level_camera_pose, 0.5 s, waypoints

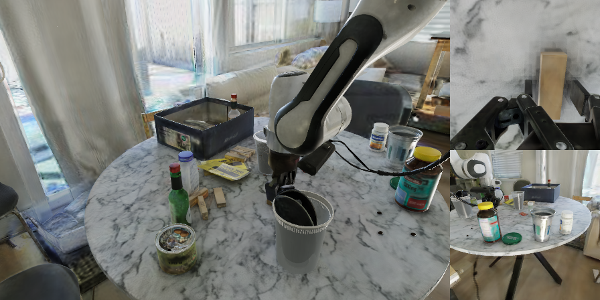R 136 484 636, 0 100 0, -59 0 -81, 47. Camera 499, -1 45 89, 100 3 0
R534621409500600500441500419047

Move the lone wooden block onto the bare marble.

R534620409500600500441500419000
